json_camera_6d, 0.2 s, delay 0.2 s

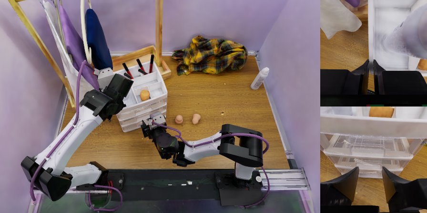R -49 56 899, -42 -76 50, 90 -39 17, 51. L -191 -12 830, -27 -23 94, 93 -33 19, 8. Camera 958, 0 -50 -87
{"right": {"position": [-0.049, 0.056, 0.899], "rotation": [-0.067, -0.522, -0.850, 0.904, -0.393, 0.169], "gripper": 0.051}, "left": {"position": [-0.191, -0.012, 0.830], "rotation": [-0.264, -0.918, -0.296, 0.927, -0.327, 0.186], "gripper": 0.008}}

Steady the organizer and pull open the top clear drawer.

{"right": {"position": [-0.052, 0.050, 0.887], "rotation": [-0.022, -0.516, -0.856, 0.922, -0.341, 0.183], "gripper": 0.052}, "left": {"position": [-0.189, -0.010, 0.833], "rotation": [-0.264, -0.922, -0.282, 0.928, -0.323, 0.188], "gripper": 0.000}}
